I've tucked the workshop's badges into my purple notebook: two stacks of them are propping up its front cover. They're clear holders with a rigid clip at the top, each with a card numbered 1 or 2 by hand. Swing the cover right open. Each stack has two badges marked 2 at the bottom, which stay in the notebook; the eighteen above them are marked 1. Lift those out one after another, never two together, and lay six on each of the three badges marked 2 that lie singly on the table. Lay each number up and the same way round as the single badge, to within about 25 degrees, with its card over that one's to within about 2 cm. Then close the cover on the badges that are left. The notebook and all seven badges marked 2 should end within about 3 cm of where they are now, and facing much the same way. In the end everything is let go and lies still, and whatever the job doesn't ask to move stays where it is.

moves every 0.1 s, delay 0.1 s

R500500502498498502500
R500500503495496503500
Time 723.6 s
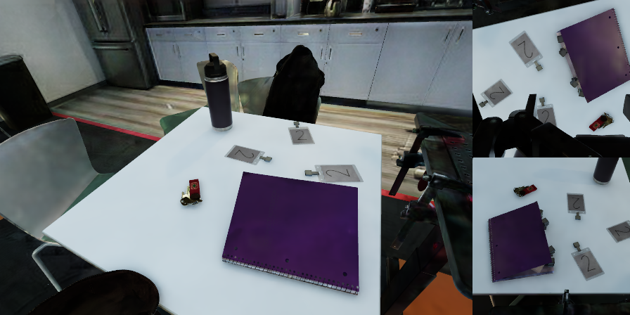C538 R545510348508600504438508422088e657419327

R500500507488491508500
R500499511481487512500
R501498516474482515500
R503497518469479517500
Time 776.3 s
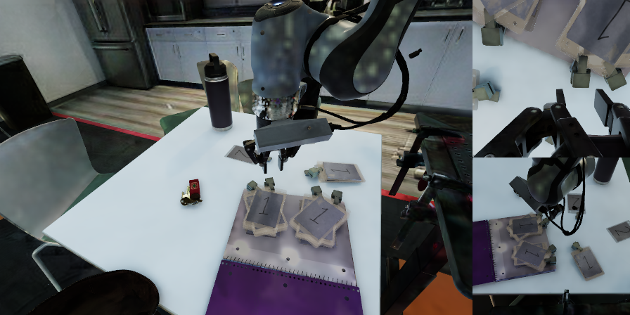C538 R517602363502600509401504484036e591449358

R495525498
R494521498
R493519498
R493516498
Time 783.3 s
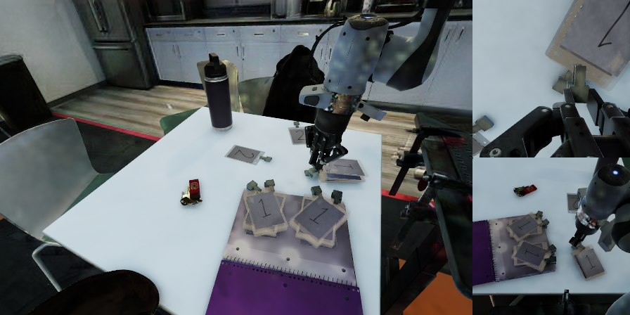C538 R549611376488599502541507409021e602450378

R496504498
R497503499
hold
hold
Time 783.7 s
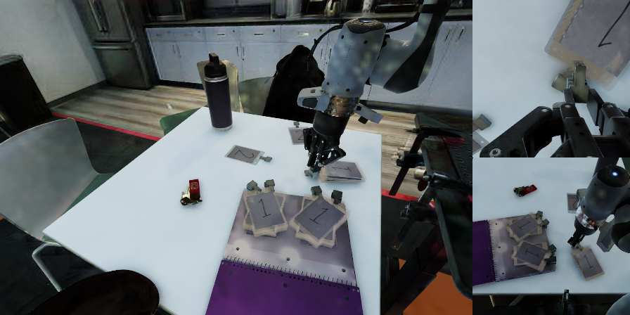C538 R547612375487599501542506409021e600452378

hold
R501498500
R501498500
R501498500
R501498500
R501498500
R501498500
R501498500
R501498500
R501498500
R501498500
R501498500
R501498500
R501498500
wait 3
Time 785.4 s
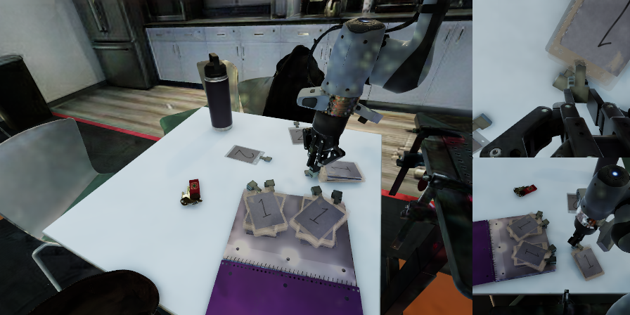C538 R547612375487599501542506409020e600452378

hold
hold
hold
R500500501500500500516
R500500501500500500516
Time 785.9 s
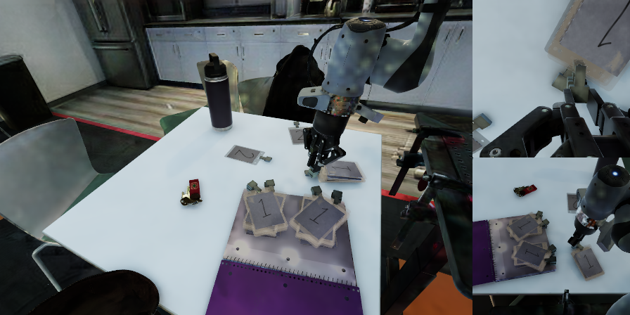C538 R547611375487599501542506409020e601452378

R500499501500500500516
R500498500500500500508
R500493500
R500487499
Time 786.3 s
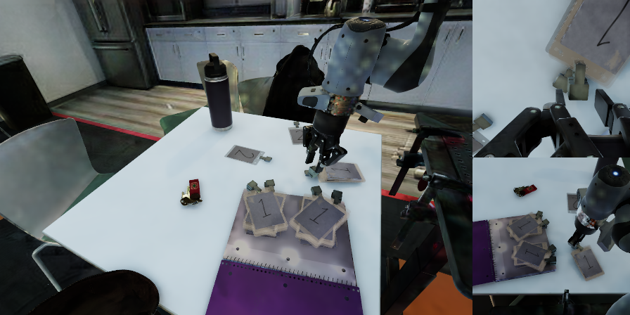C538 R547611376486599501541506409037e601451378

R492478497500508499500
R486471496501516498500
R472470492502532497500
R460472487503544495500
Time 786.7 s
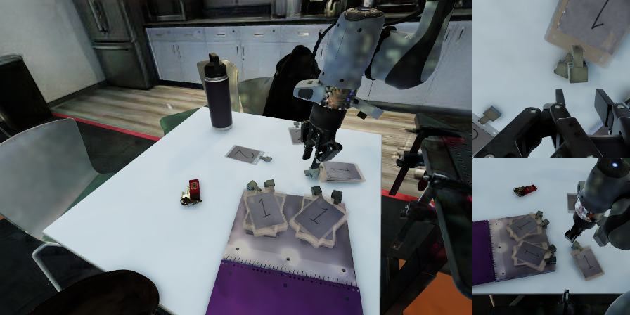C538 R542605375487599502526505403037e603447376

R448480483502556494500
R438489479502562494500
R431497478501564495500
R428505479500564495500
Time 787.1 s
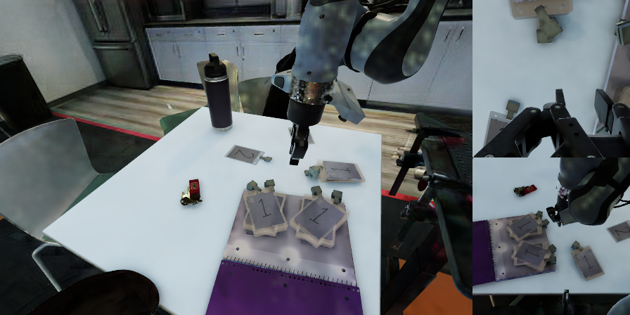C538 R527598369495599509467507406037e600444367

R431515481499553496500
R435525483498543497500
R449534487498527497500
R462539492498516497500
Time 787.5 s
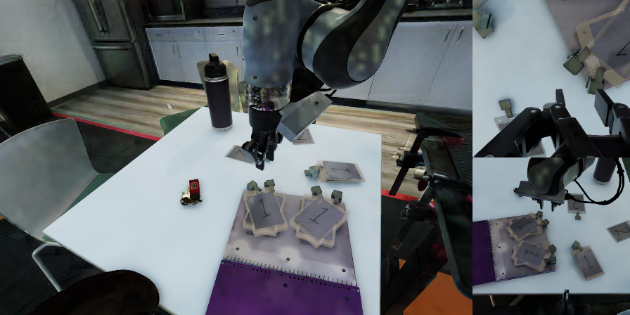C538 R509597362501600510428507431037e592450362

R477539497498508498500
R486536500499505498500
R492530501500503498500
R493525501
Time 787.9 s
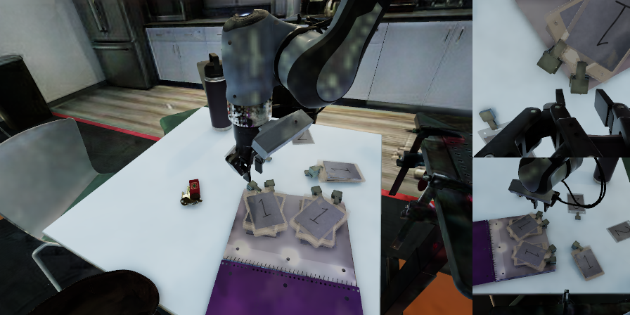C538 R505605361503600508424507435037e586457363

R494521499
R494518499
R494516499
R494514499
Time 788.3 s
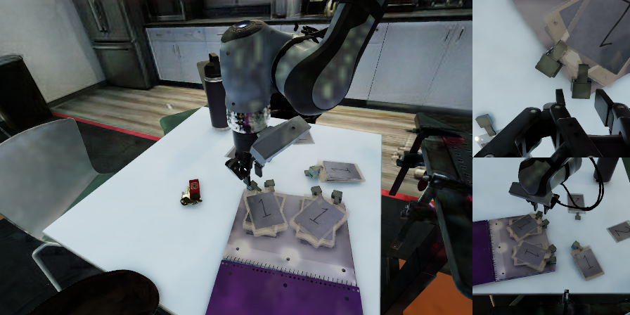C538 R504607361503600508424508435037e585459363

R494513499
R495512499
R495512499
R496511499
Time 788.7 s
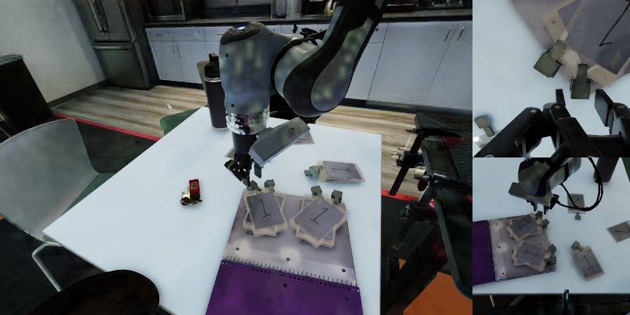C538 R504608361504600508424508436037e584460362

R497508500
R498505500
R499501501
R499498501
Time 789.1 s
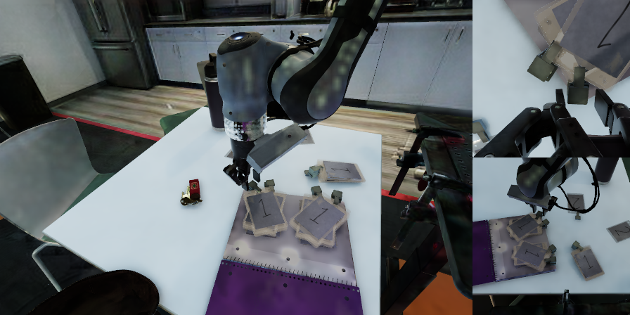C538 R503611361504600508424508436037e582462362

R500497501
R501498501
R502498500
R502498500
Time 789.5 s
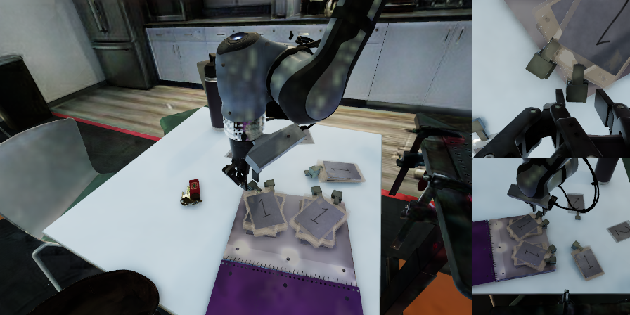C538 R503611361504600509424508436037e582463362

R502498500
R502498500
R502498500
R502498500
R502498500
R502498500
R502498500
R502498500
R502498500
R502499500
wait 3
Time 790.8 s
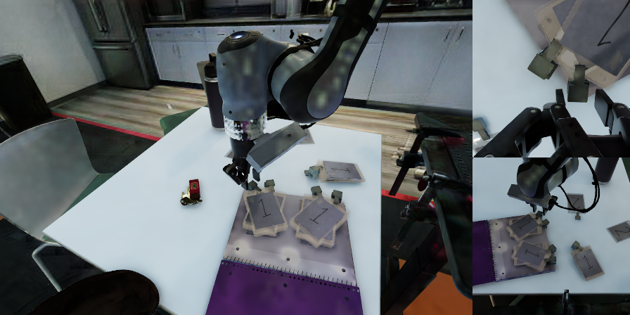C538 R503610361504600509424508436037e583462362

hold
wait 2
R499500499500501500463
R499500499500502500463
R499500499500501500467
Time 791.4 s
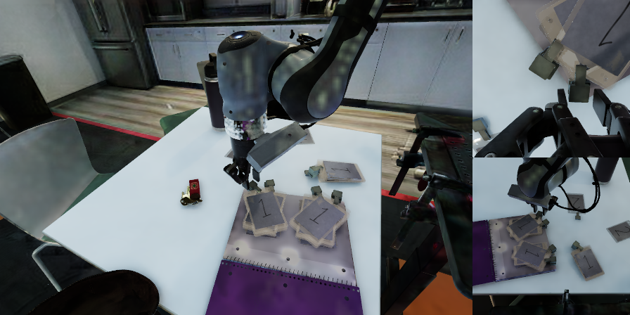C538 R503610361504600509423509436028e583462362

R499500499499500500478
R499500499499499500480
R499500499499499500480
R500497500500499500480
R500493500
R501486501
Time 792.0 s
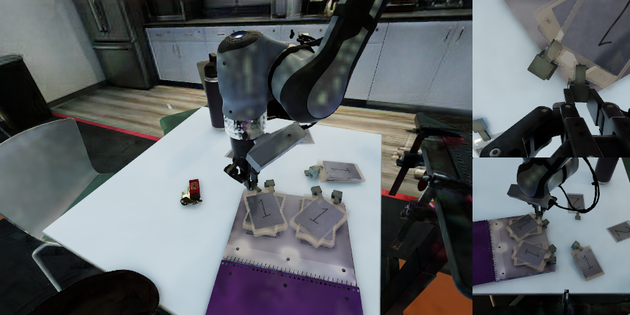C538 R503610361504600508423508437021e583462362

R502480501500498500490
R513472503500488500490
R523467506501479499490
R540469512502463500490
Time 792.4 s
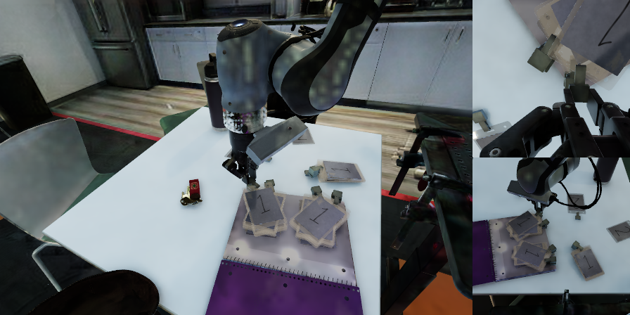C538 R503604361502600509428507431021e586457363

R553473516503452502490
R565482517502443503490
R572488517501439504490
R574493516500438504490
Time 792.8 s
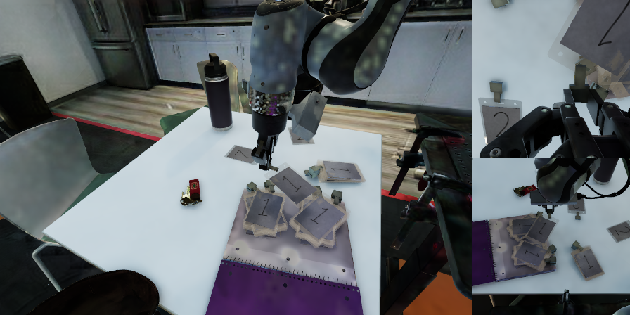C538 R518599367494599511471509405021e596448367

R572496515499438505490
R567505515499446504490
R561513514499455504490
R545519511500470503490
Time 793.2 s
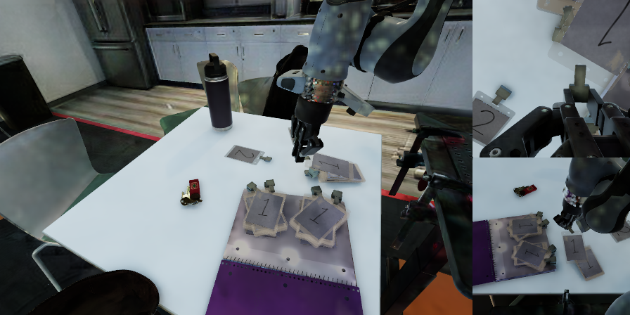C538 R537600373487599505521507403021e604444373

R531523507500481502490
R512524502500490502490
R499524498500495501490
R490520498
